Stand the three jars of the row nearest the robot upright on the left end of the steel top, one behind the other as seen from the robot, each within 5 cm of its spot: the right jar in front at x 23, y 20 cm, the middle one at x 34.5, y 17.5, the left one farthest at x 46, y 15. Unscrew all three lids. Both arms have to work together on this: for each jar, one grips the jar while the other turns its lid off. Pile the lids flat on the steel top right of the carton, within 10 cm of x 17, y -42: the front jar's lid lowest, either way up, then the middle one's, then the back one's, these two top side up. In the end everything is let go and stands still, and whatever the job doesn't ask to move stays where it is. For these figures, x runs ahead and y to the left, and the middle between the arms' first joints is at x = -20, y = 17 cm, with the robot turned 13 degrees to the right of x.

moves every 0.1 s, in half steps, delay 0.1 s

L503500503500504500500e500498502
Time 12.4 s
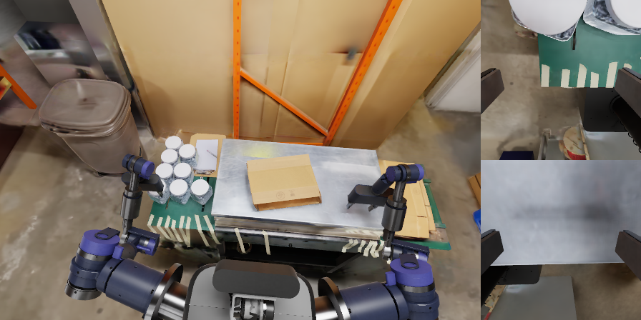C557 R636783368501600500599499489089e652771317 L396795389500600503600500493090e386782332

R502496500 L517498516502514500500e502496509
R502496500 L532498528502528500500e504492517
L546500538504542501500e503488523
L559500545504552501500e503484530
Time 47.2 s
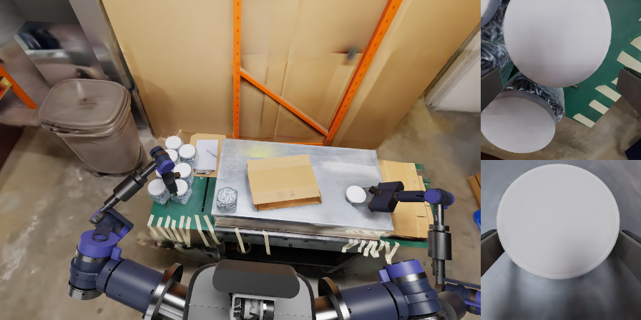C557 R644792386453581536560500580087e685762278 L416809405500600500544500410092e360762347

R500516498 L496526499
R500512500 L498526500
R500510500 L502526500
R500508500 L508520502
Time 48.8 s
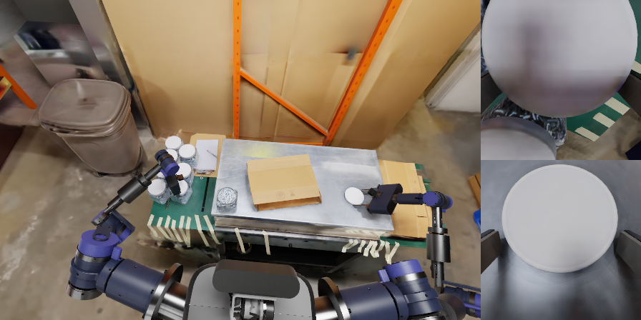C557 R645795385453581536561500580091e684762276 L418816406499600499544500410090e362764347

R507488496
R505486497
R502488499
R502490499
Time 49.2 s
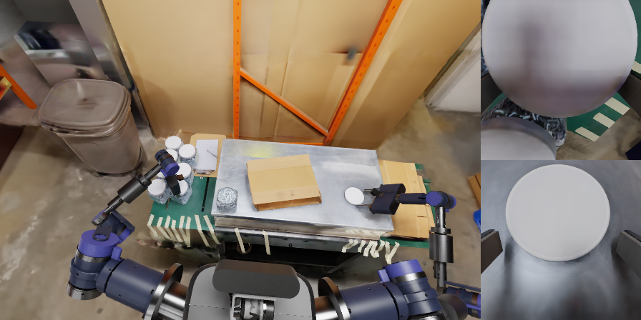C557 R647792384454581536560500580091e685761276 L418816406499600499544500410090e362764347

R502490499
R502490500
R502490500
R500492498
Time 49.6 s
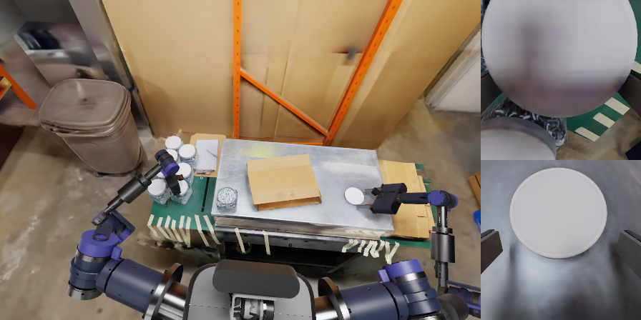C557 R647791384454581535561500580091e686760276 L418816406499600499544500410090e362764347

R500494498
R500494500
R500494500
R500494500
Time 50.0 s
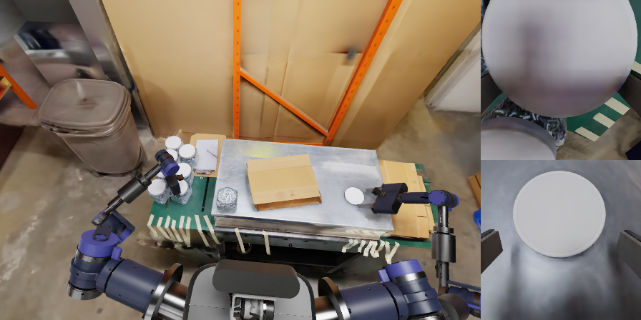C557 R647790384454581535561500580091e686760276 L418816406499600499544500410090e362764347

R502494500
R502496500
R500496500
R500494500
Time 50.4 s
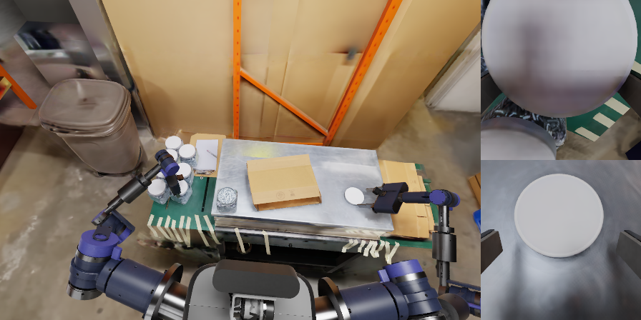C557 R647789384454581535561500580091e687760277 L418816406499600499544500410090e362764347

R500494500
R500494500
R500496500
R500496500
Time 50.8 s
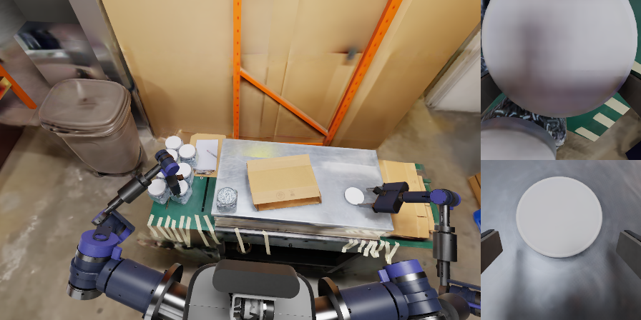C557 R647788384454581535561500580091e687759277 L418816406499600499544500410090e362764347

R500494500
R500494500
hold
hold
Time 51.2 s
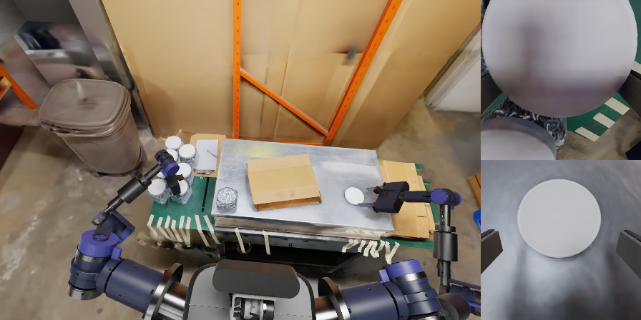C557 R647787384454581535561500580091e687759277 L418816406499600499544500410090e362763347

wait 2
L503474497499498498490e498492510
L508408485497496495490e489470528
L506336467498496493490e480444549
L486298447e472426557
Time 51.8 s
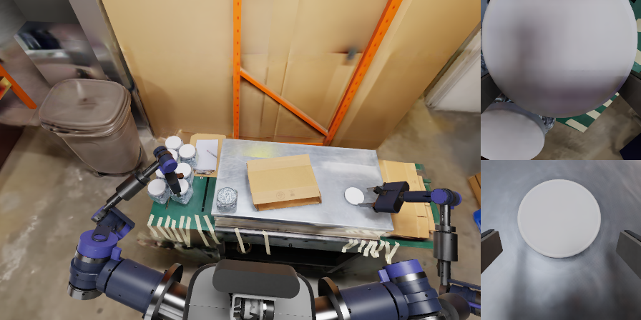C557 R647787384454581535561500580091e687759277 L420799402503600497547496412090e360757352

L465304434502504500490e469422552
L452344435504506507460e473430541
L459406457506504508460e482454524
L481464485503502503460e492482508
